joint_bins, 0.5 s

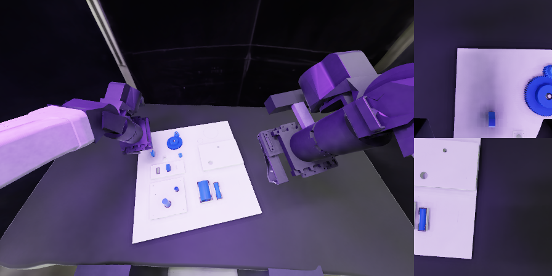R joints 11 81 82 -74 -1 -5, 248 -200 185, 28 8 -96, 29 -96 1, 74. L joints -11 99 73 -39 -10 -21, 371 194 74, 44 10 -89, 22 -98 0, 35. Camera 121 -17 510, 57 0 -82, 1 -100 0

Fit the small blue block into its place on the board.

128 128 128 128 128 128 255 127 139 126 140 125 121 123
